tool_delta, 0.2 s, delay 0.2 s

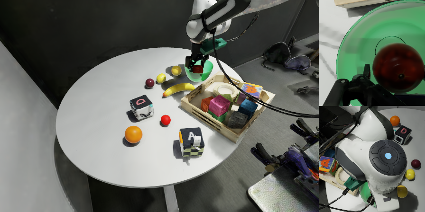R 163 498 745, 1 100 0, -84 0 -54, 80. Camera 547, -6 72 70, 100 9 0

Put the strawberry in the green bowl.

R517522433500500500499
